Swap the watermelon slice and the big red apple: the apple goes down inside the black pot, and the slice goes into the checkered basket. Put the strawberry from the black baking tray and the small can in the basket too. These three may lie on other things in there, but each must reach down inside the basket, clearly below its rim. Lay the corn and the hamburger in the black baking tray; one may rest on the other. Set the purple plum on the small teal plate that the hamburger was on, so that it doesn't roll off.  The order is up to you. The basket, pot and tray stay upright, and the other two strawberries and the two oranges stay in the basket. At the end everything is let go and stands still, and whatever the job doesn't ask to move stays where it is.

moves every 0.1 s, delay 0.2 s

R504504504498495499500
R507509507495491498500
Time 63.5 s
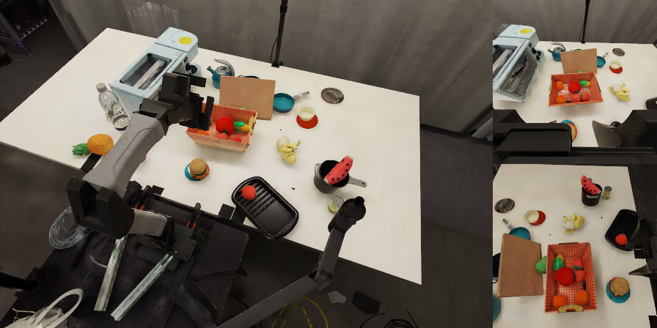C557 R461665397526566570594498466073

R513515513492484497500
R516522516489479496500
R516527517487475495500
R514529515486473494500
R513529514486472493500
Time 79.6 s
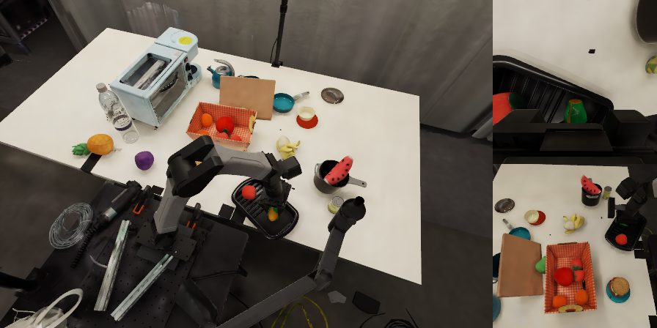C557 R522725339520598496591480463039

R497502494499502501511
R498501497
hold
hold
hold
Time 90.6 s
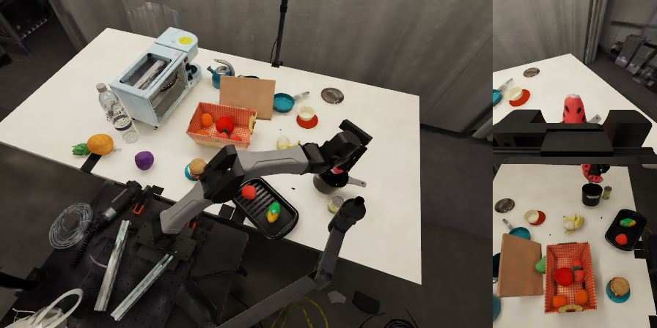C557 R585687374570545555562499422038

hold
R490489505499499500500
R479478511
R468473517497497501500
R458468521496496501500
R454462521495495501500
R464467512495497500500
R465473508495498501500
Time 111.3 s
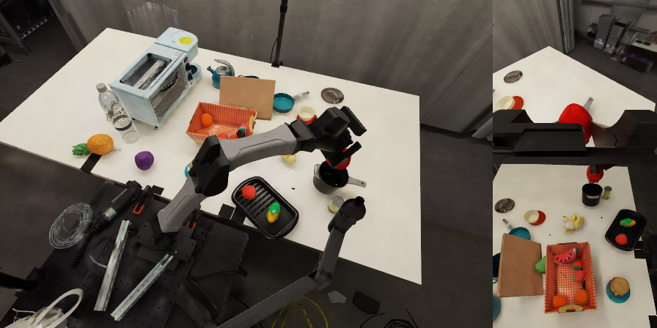C557 R576680372577558528534500406060

R499533501496497507500
R499526502497497505500
R499532501497497507500
R498531501497497507500
R499528501497497506500
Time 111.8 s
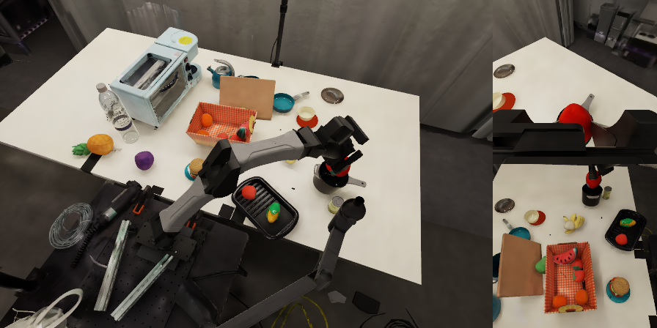C557 R579692372573564526534500406060

R499525501498498504500
R499520501499498502500
R500516501
R501514501
R501512502
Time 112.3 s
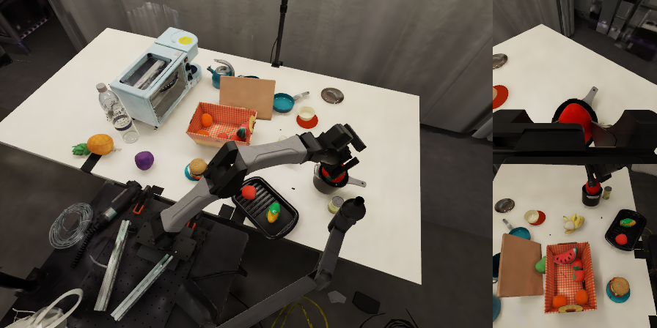C557 R578702372568569525534500406060

R503510502
R502512502
R501514502
R501514502
R502510502
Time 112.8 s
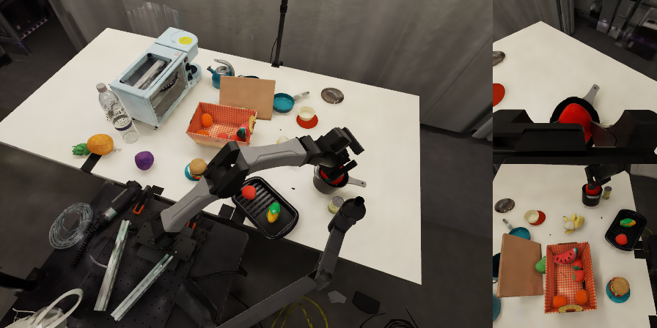C557 R578706372568569525534500406060

R502507502
R502506502
R501507501
R500507501
R500507501499498501515
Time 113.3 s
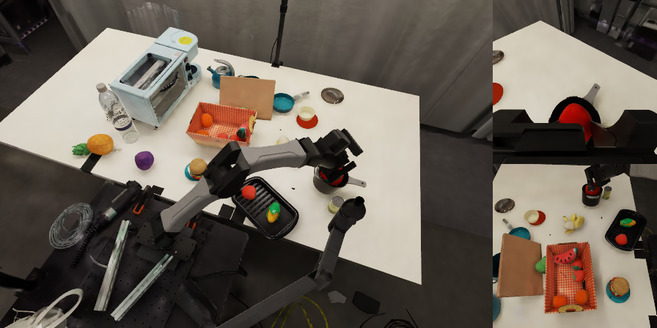C557 R578707372568569525534500406060

R500506501499498501515
R500504501499498501510
hold
R501498500
R501496500
